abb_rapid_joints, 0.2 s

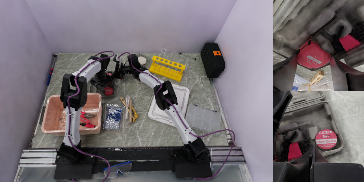R joints 30 165 140 -1 -53 -12, 514 145 39, 6 96 -27, 98 -11 -15, 0. L joints -15 131 105 -63 -4 -67, 412 173 35, 4 6 -100, 79 -62 -1, 60. Camera -166 9 965, 52 -3 -86, -2 -100 2
T_ROB_R: MoveAbsJ [30.1,165.4,139.6,-1.0,-53.0,-12.5], vmax, fine, tool0;
T_ROB_R: g_MoveTo 0.0;
T_ROB_L: MoveAbsJ [-15.3,130.9,105.4,-63.4,-4.5,-67.2], vmax, fine, tool0;
T_ROB_L: g_MoveTo 60.4;

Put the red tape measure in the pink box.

T_ROB_R: MoveAbsJ [29.9,165.2,139.1,-1.6,-51.7,-12.0], vmax, fine, tool0;
T_ROB_L: MoveAbsJ [-15.4,128.8,112.1,-71.9,-4.8,-67.3], vmax, fine, tool0;
T_ROB_L: g_MoveTo 19.3;
